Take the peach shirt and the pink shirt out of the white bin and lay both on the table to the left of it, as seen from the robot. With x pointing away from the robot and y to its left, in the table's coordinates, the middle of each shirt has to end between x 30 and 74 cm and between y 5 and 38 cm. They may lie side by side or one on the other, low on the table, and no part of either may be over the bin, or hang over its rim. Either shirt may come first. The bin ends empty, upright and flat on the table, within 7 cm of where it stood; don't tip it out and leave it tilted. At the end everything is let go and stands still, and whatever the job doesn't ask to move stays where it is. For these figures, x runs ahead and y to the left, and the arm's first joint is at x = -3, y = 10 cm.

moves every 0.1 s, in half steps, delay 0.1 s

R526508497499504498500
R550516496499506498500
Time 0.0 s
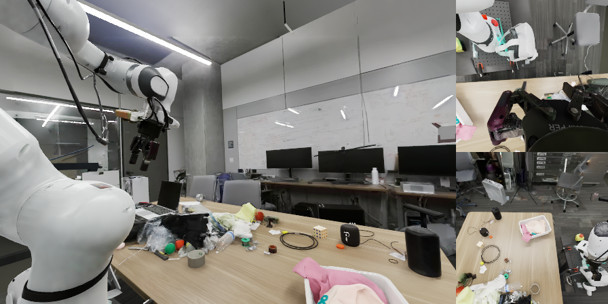C499 R421510406465594500428474565084e413450292

R599530493498514494500
R635540490497518492500
R664548488497520490500
R675552486497520490500
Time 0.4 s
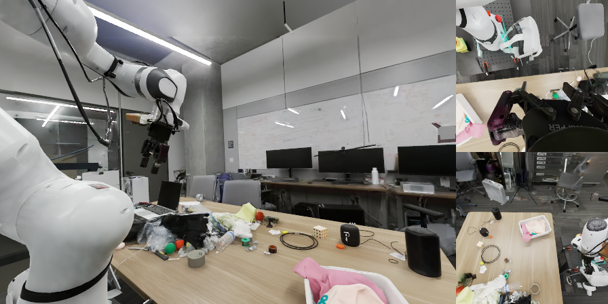C499 R434514405468595501433476570084e413449293

R681554484495520491500
R681556484495520491500
R682556486495520491500
R682556486494520489500
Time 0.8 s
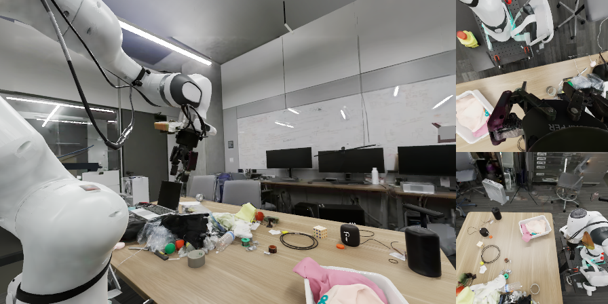C499 R460522403473596504441480578084e415446300

R684554487494520489500
R685550489494520489500
R688548489493520491500
R691548489493520491500
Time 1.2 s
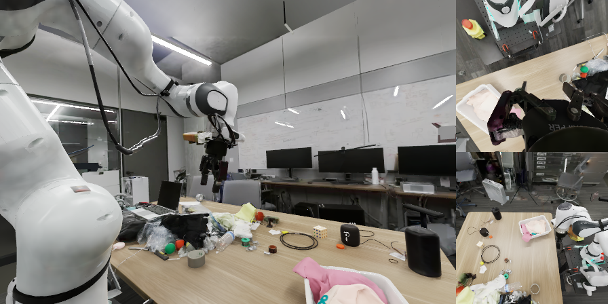C499 R486531400479598505451485586084e422443310

R692548491493520491500
R693550490493520491500
R693550490493520491500
R695552488493520491500
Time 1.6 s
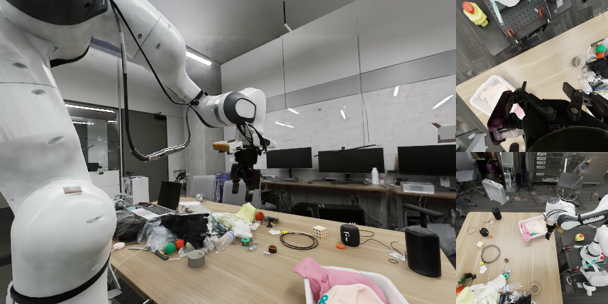C499 R512539398484599506462488592084e433441322

R695552488491518492500
R698554489491516492500
R698556489492514493500
R698560489492514493500
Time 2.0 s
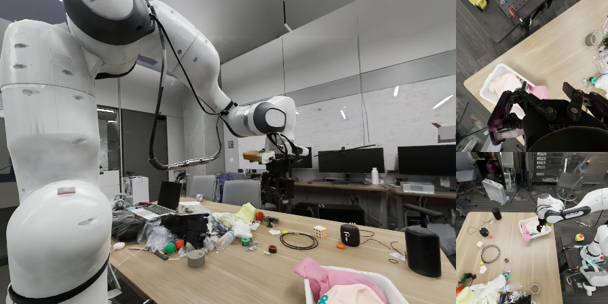C499 R539547396489599505472492596084e449443334

R696566490494516492500
R694570494494518492500
R688580496495520491500
R684588500495524491500
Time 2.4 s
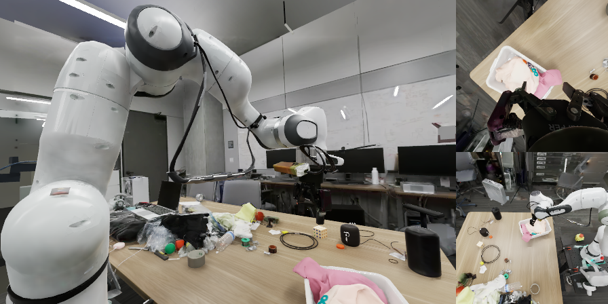C499 R565557393494600502481497598084e466451345

R665598502495524491500
R646604504497526490500
R609596508499520493500
R576584509500514497500
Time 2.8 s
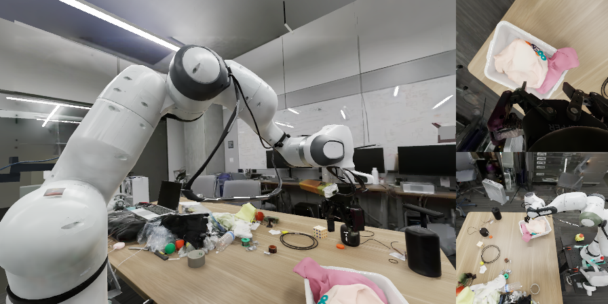C499 R586572391499600499491500600084e481463353

R547548511502508499500
R531516511502506499500
R523496510503504498500
R516486508503504498500
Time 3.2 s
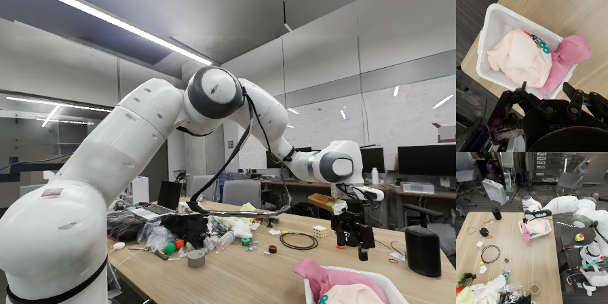C499 R592582391499600498494502600084e488471357

R512488506
R509490505
R507494502
R504496499
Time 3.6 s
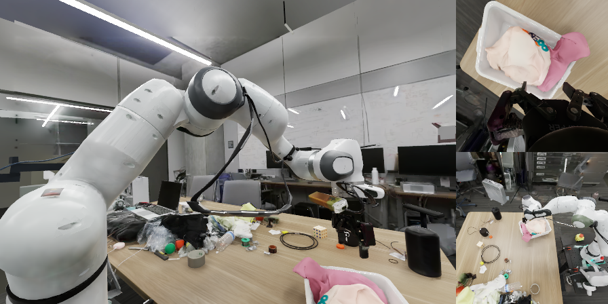C499 R594581392500600499495501600084e488472357

hold
hold
hold
hold
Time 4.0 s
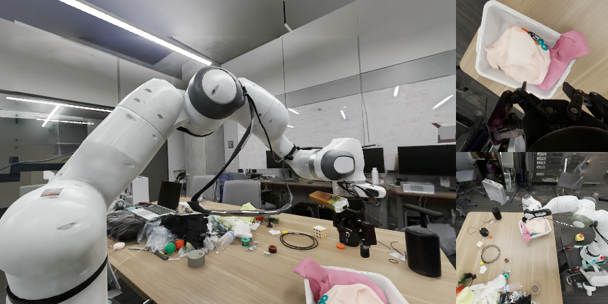C499 R594581392501600500496500600084e488472356

hold
hold
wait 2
R502526499
R503554495
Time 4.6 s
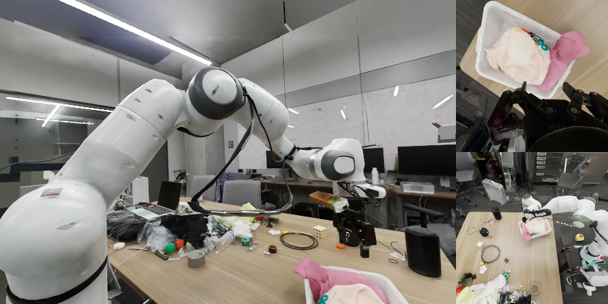C499 R594581392500600500496500600084e488472357

R507580492
R513598490
R517590492
R516582495
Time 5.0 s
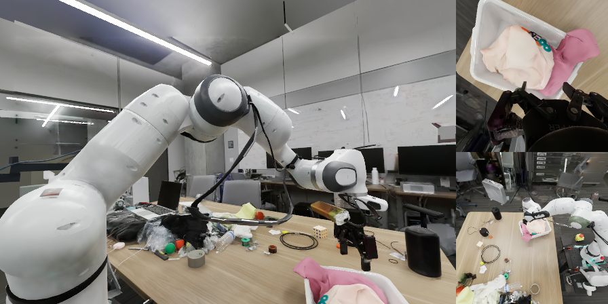C499 R594591391498600498497502600084e491476358

R516572500
R514564504505498496500
R512562506505496496500
R511562507505496496500
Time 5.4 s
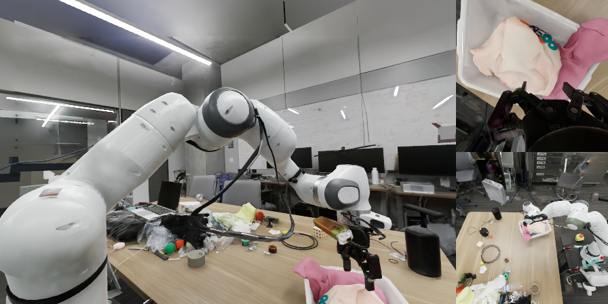C499 R594603389498600498498502600084e494482360

R511562507505496496500
R510546510505494496500
R510540510505494496500
R510534510505494496500
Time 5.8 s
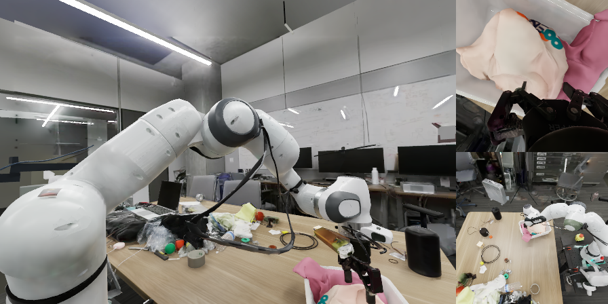C499 R594611389498600497498503600084e496487361

R509532508506494498500
R509528508506496498500
R511524507506496495500
R511522507506494495500
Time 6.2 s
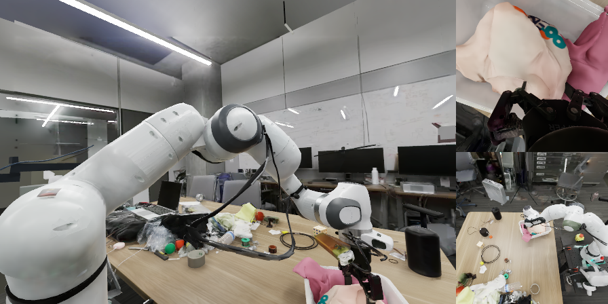C499 R595616389498600497499503600084e498490361

R509522508505494496500
R506522508505494496500
R507522509505494496500
R506516508506494498500
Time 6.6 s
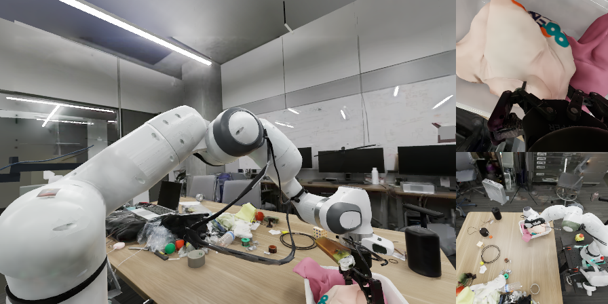C499 R595619389499600497499503600084e498492361

R508510507506494498460
R509504508505494496460
R508502507505494496460
R508502507505494496460
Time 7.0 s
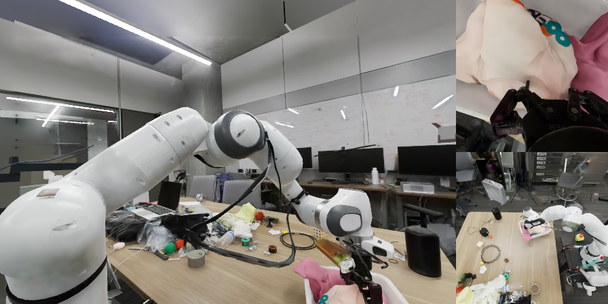C499 R595620389498600497499503600066e499493362

R507502505505494496460
R505502503505496496460
R504502502503498498460
R501502502503498498467
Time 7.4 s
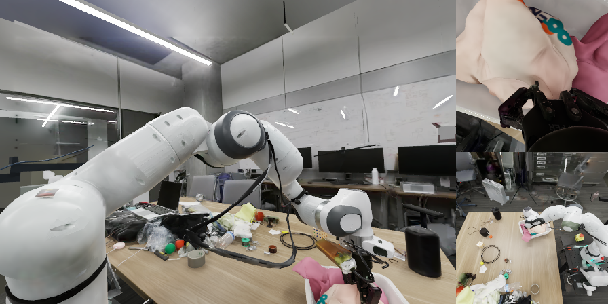C499 R596620390499600499497501600030e499493361

R495502504502498499473
R495502504500500500473
R495502504500500500473
R495500504
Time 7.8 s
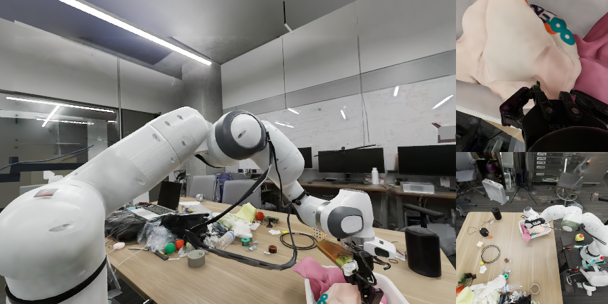C499 R596620390500600500496500600027e499493361

R495500504
R495500504
R494500502
R494500502
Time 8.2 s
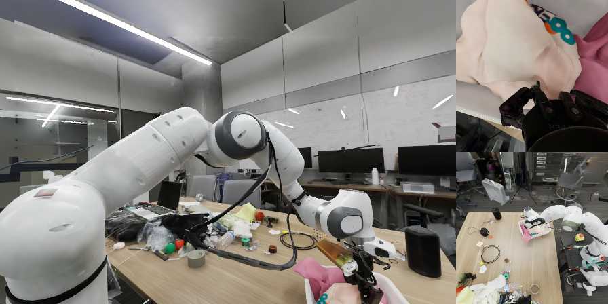C499 R596621390501600500496500600027e499493361

R494500502
R496498501
R496498501
hold
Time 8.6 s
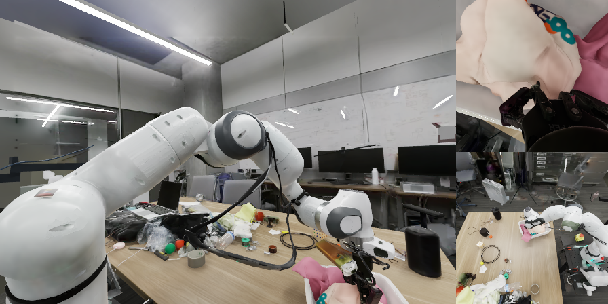C499 R596621390500600500496500600027e499493361

hold
hold
hold
hold
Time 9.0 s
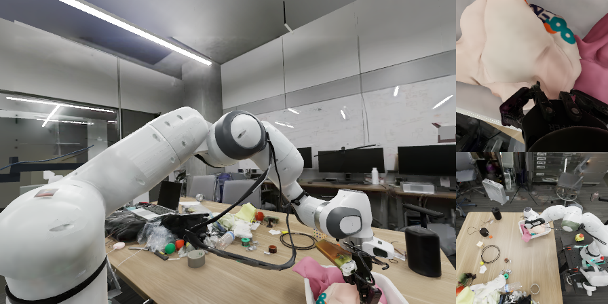C499 R596621390500600500496500600027e499493361

R499498498
R499498498
R499498498
R499498498
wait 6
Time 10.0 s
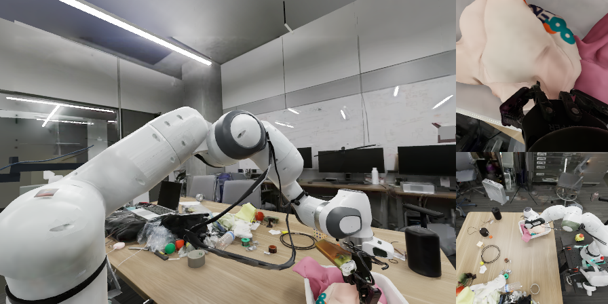C499 R596621390500600500496500600027e499493361

hold
hold
hold
hold
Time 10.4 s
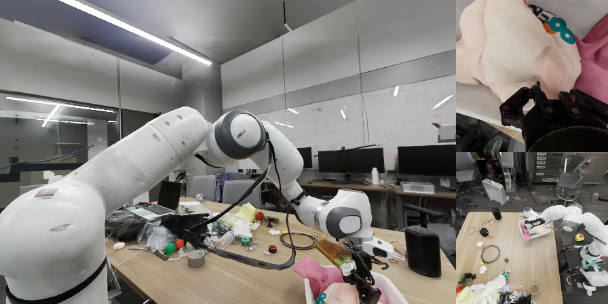C499 R596621390500600500496500600027e499492361

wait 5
R500476497
R500454497
R499430496
R495414494
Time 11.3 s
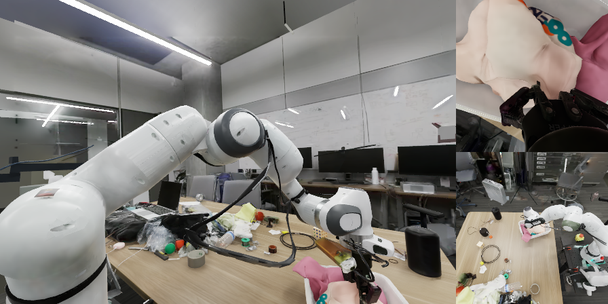C499 R596618390500600500496500600026e498491361

R487392487
R479378481
R473366473
R468358466
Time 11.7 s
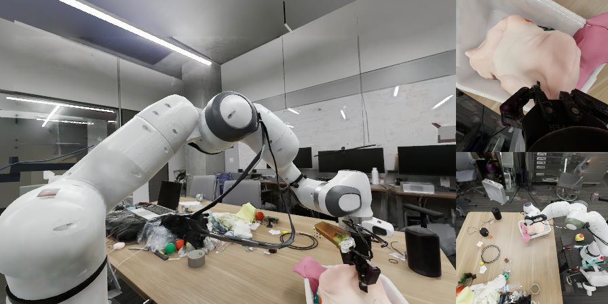C499 R595603389500600500498499600026e494482359

R466356463
R465356459
R465356459496494498490
R466358458496494498490
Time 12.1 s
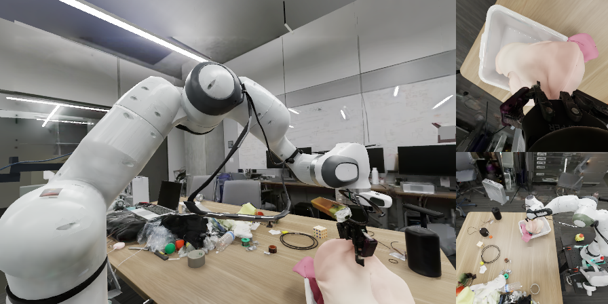C499 R591582386499600502499498600026e486469354

R468362459496494498490
R472368461496494498490
R477390465495496497490
R484410470495496497490
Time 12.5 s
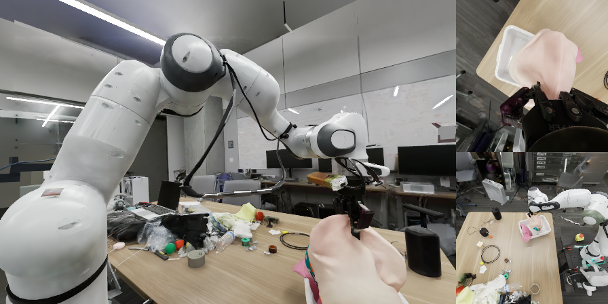C499 R586561382498600502498498600026e478459349

R491446476495496497490
R499474483493496495490
R506492488492496496490
R508500488492496496490
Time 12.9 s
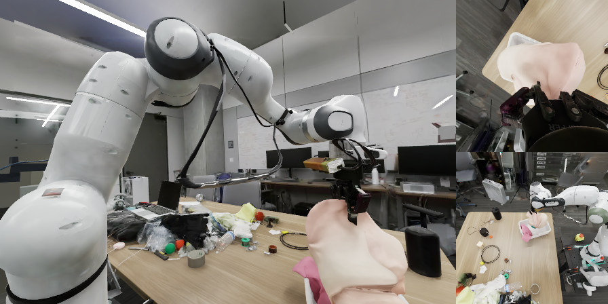C499 R584552380498600503498497600026e474455346

R513498490492496496490
R514496489493496495490
R514496492495498497490
R512496496
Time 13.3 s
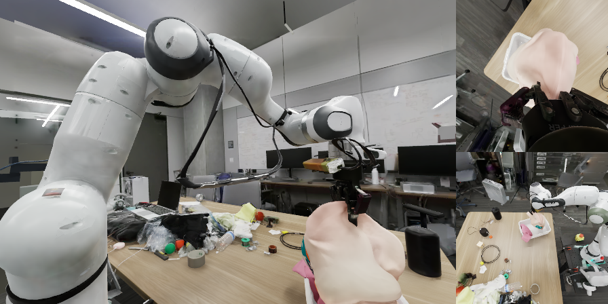C499 R583553378498600501497499600025e473455346

R512496498
R511496501
R510498503
R507500502
